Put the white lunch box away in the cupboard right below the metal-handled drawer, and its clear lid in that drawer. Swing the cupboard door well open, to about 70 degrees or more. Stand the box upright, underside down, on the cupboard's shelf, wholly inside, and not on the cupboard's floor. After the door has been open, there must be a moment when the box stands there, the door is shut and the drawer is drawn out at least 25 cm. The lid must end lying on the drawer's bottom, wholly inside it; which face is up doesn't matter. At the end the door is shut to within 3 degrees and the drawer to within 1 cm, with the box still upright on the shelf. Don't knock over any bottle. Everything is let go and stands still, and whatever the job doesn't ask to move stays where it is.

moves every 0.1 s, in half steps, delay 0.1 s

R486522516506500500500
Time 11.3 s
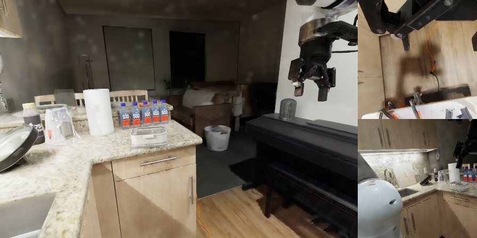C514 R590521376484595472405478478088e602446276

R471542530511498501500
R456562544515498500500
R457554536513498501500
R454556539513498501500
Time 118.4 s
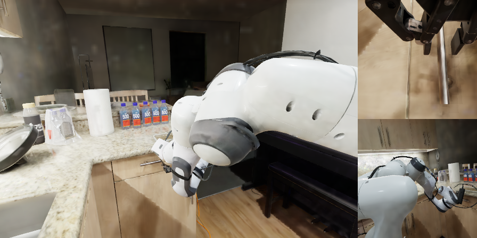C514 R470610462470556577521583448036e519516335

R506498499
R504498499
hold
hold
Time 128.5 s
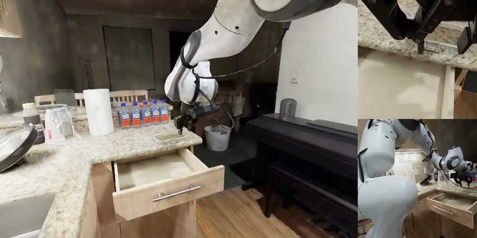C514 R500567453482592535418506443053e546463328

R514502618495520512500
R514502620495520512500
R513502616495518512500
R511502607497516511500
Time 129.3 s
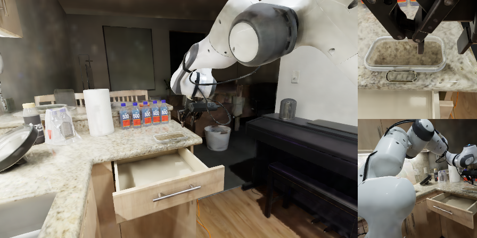C514 R504567477479592534409494459053e545476344

R508498554500506506500
R508498549500506506500
R509498545499504504500
R511498543499504504500
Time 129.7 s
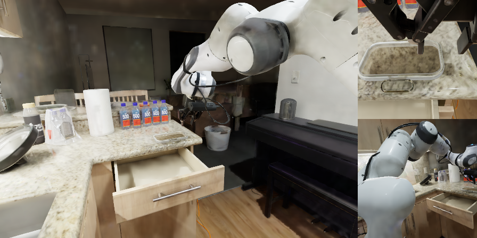C514 R504567482478591534408492462053e545480347

R510498541499504504500
R512498540499504504500
R511498534
R509498529
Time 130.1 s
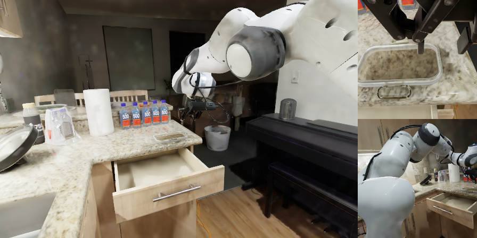C514 R505567485478591534407491463053e546483350

R510498522
R509498520
R509496518
R510498516
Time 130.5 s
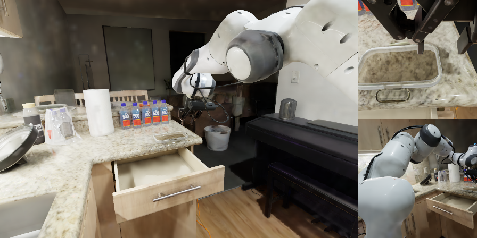C514 R505567486477591534407490464053e546484351

R509498512
R503500505
hold
hold
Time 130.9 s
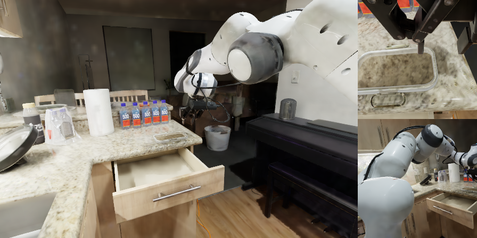C514 R506566488476591534407489464053e547485352

hold
hold
hold
hold
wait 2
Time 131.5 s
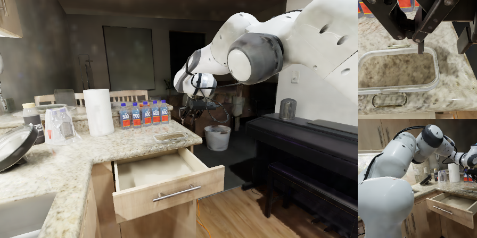C514 R506567488476591534407489464053e547485352

hold
R497522513500500500479
R492540527500500500479
R489544532500500500483
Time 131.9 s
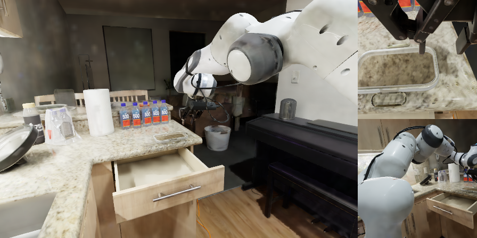C514 R506567488477591534407490464045e547486353

R489548536500500502492
R488546534
R488538532
R487530530
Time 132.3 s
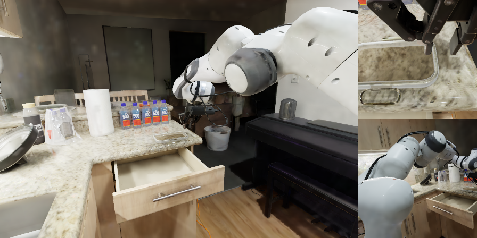C514 R505575491478592533408491463032e547491356

R487524524
R488520519
R491518515
R491518513501502506500
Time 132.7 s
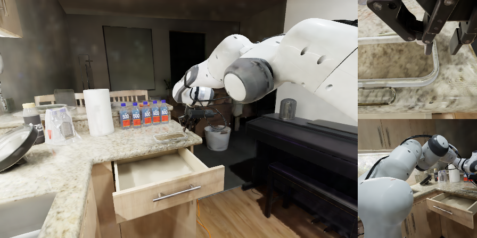C514 R505579493478592533408492462032e547496358

R493518512501502506500
R493514512501502506500
R493510512501502506500
R493504514502502508500
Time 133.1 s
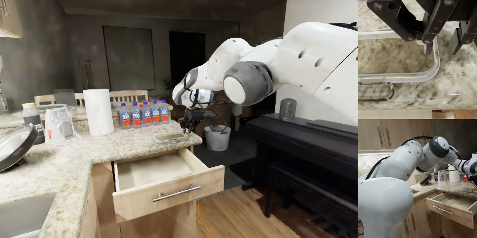C514 R504582493479592532408492462032e547497359

R493500514502502508500
R493498512502502508500
R493498512504502507500
R494500510503502505500
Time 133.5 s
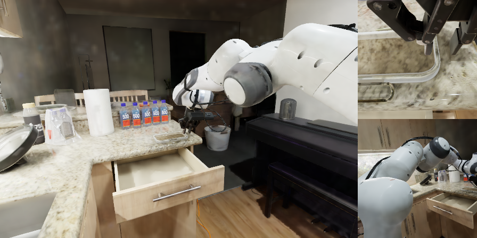C514 R504582493478592533408491462032e547498359

R496500507
R497502505
hold
hold
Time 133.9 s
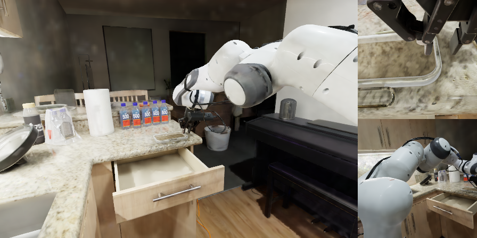C514 R504582495476591534408489463032e547499360

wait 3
R501504498
R501510498
R501514498
R502520500
R502522500
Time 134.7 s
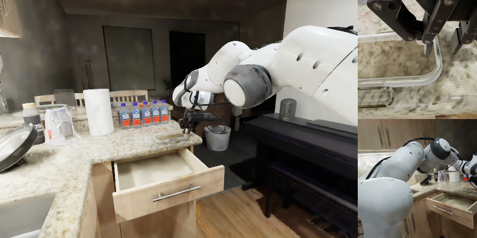C514 R503583495476591534408489463032e547499360

R502520500
R500512500500498500468
R500500500500500500468
R500500500500500500471
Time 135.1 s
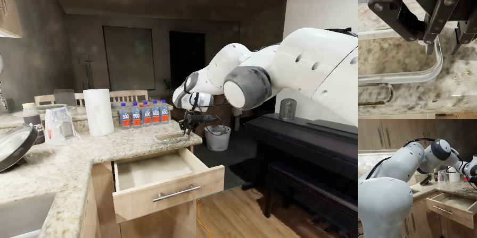C514 R503584495476591534408489464024e547500360

R502502500500500500481
R502502500500500500490
R503486497
R504470493
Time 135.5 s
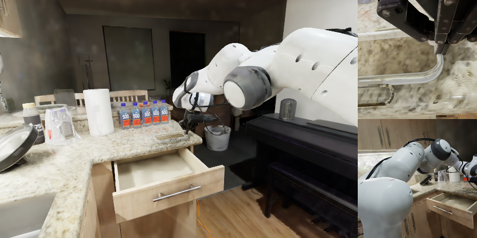C514 R503584495476591535408489464004e547499360

R512446472
R521426451
R522434449
R520452449
R517474454
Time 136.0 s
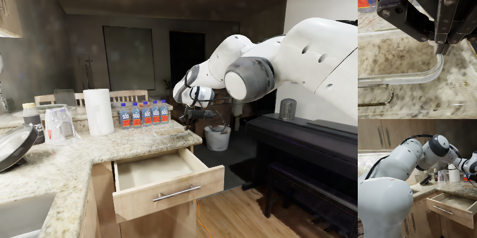C514 R503577494474590536408488463004e547495358

R517490463495500495496
R517498469497500495496
R516496473497500495496
R514496476
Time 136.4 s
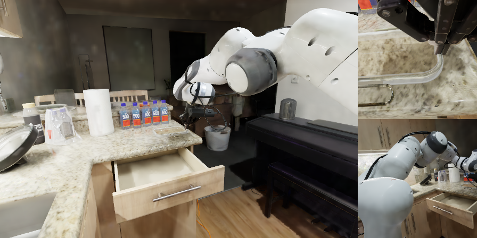C514 R504575492474590535408488463004e547491356

R515500480
R515508486
R512512491
R508510498
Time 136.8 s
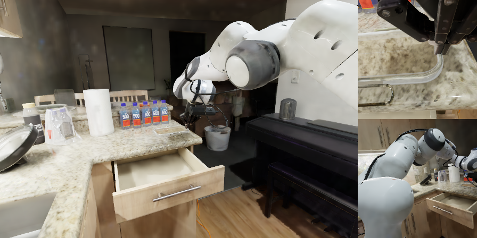C514 R505573489475591535408489463004e547488354

R502506501
R497502505
R497500505
R497500505
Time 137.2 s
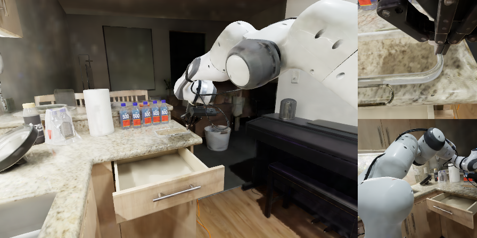C514 R506575488476591534407489464004e547488354

R495500505
R497500505
R497500505
R497500505
R497500505
R497500505
R497500505
R499502502
R499504502
R500504502
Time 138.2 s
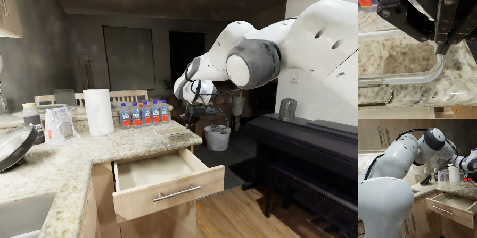C514 R506574489476591534408489463004e547488354

R500504502
R500504502
hold
hold
hold
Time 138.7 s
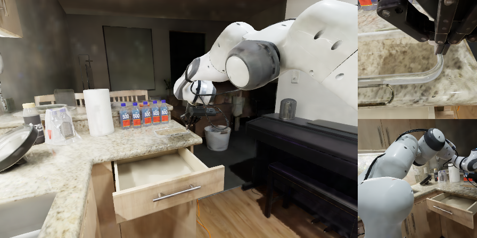C514 R506575489476591534408489463004e547488354

hold
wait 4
R492500469
R489498439
R489498431
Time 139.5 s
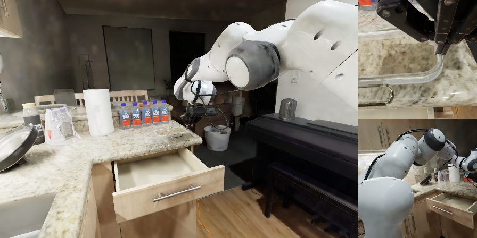C514 R505575489476591534408489463004e547488354

R487492408498502500496
R491488393
R497486389496502499496
R502486380
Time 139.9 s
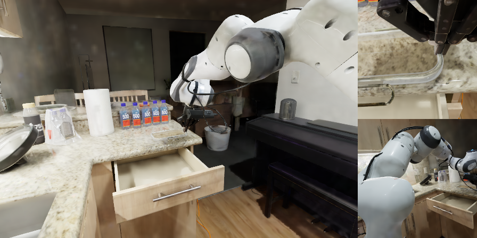C514 R501576480476591534408489463004e545483349

R505486375
R507486372
R508488368496506499496
R507490366496506499496
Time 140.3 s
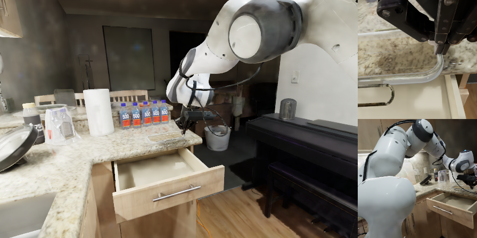C514 R498575467476591533408490462004e544475341

R509490366496506499496
R510502368496506499496
R510512369496506499496
R514516391496504499496
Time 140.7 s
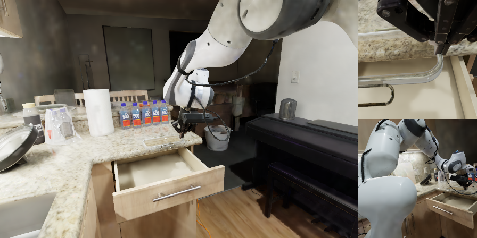C514 R496575453477592531408490463004e544467332

R515538414
R518558432
R518554448
R513568464
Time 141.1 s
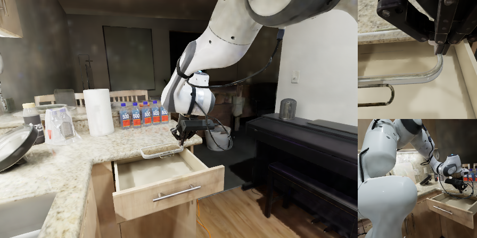C514 R495581442478593530408490463004e545465329

R511578479
R512574491
R514584497
R511590501
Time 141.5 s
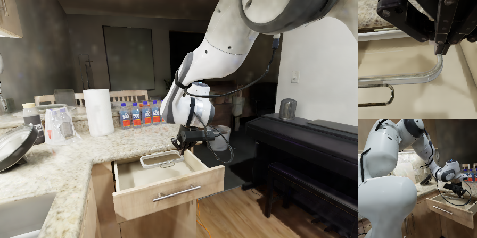C514 R496591439478593529407489465004e543468331

R505572503
R502568510
R500564515
R497544513
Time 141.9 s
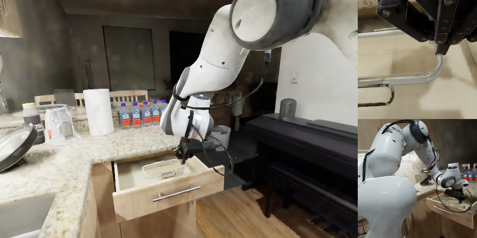C514 R496603439478593528407489465004e541474336

R498544515
R498540515
R498538515
R499530511
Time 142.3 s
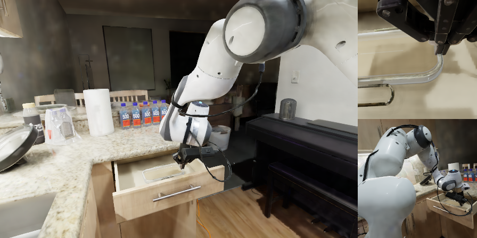C514 R496610441478593528407489465004e539478340

R501526510
R500522508
R500520508
R500520508
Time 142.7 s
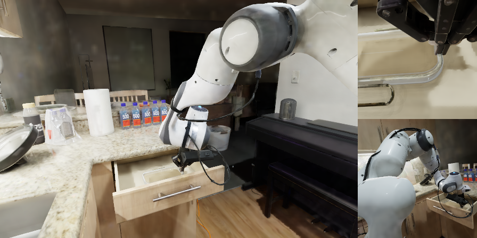C514 R495614442478593528407489465004e538482342

R502520508
R502520508
R502518508
R503512505
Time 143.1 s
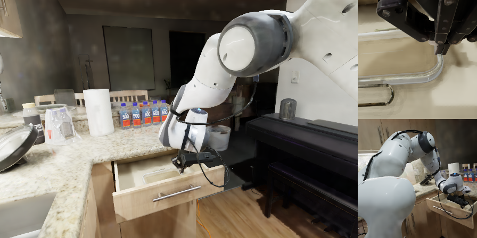C514 R495616443478593528407489465004e538484343

R503506503
R504502499
R503502497
R505502497
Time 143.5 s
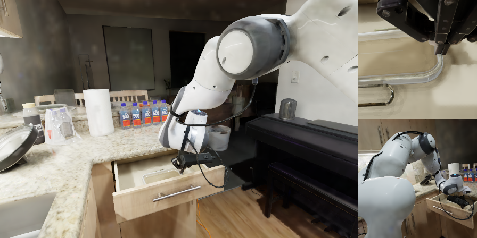C514 R494617444478593529407489465004e538485344

R505502497
R505502497
R505502497
R507500496
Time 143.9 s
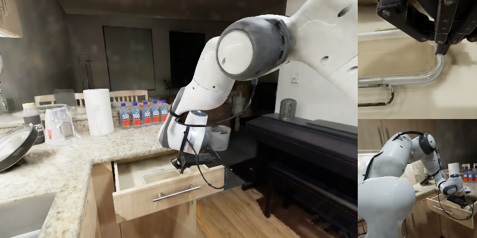C514 R494617444478593530407489465004e537486344

R507500494
R507500494
R505500495
R505500495
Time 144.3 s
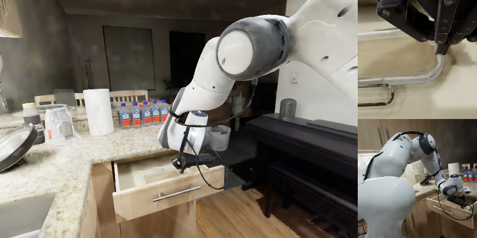C514 R495618444478593531407489465004e537486344

R503500495
R501498496
R501498496
R501498496498500500521
R501498496498500500521
R501498496498500500520
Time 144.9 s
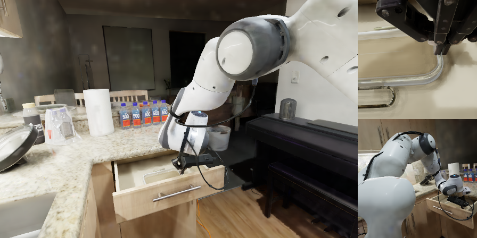C514 R495618444478593530407490465010e537486344

R498494499500500500511
R496492501
R496492501
R496496501
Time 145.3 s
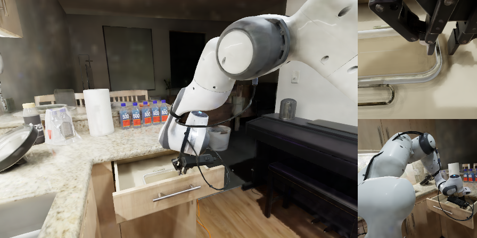C514 R495618444478593530407490465026e537485344

hold
hold
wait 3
R501468496
R504434493
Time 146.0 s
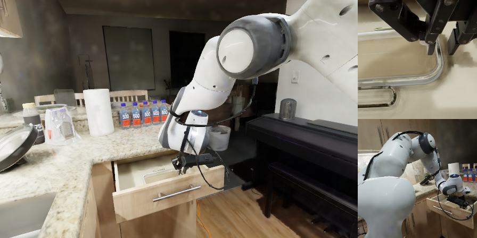C514 R495617444478593530407490464026e538484343

R509390487500500494500
R513360480501502489500
R524344465501504487500
R531344451501504487500
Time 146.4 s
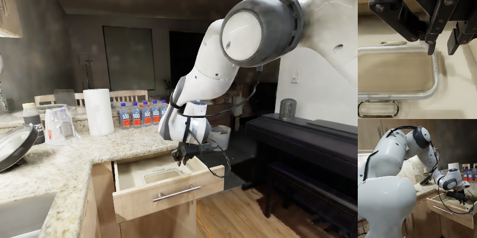C514 R495603444481593532408494462026e538477337

R549386434499504490475
R563426422499504494475
R573458415499504496478
R558478438500504498488
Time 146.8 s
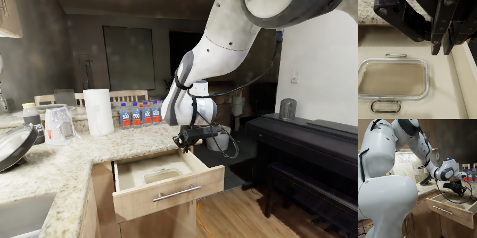C514 R501586437486594533408500462008e542465325

R555484441
R553486441
R560486435
R547486449
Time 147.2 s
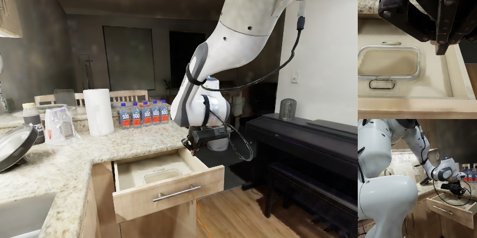C514 R510586427488594531407501462000e548458320

R548484444
R550482444503504503500
R558482438505504503500
R545482449503504505500
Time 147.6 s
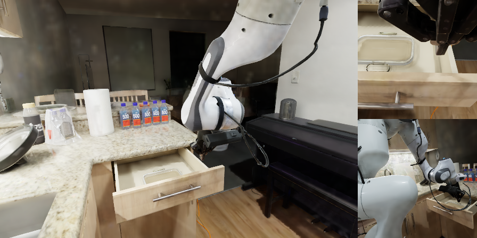C514 R519586418489594531407502463000e555454316

R542490448504502507500
R544500447506502507500
R549504448508502506500
R536510464507502504500
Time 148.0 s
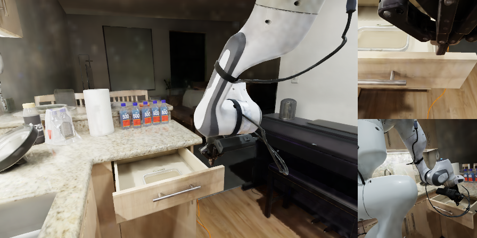C514 R526588409489594531407501463000e562450314

R522510480507500504500
R506510500508500506500
R502512514510500506500
R503512522509500504500
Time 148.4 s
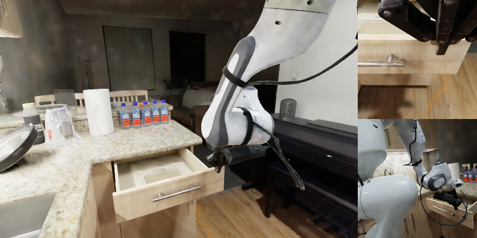C514 R530592402488594532407500464000e565449315

R506516525509500502500
R506520525508500500500
R506526525508502500500
R504536526508502500500
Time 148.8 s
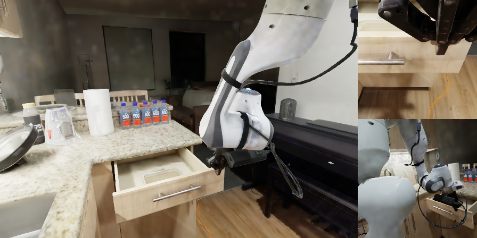C514 R530594402485593533407499463000e566450319

R504544524508502500500
R504562524508502500500
R504574524508502500500
R502574522506502500500
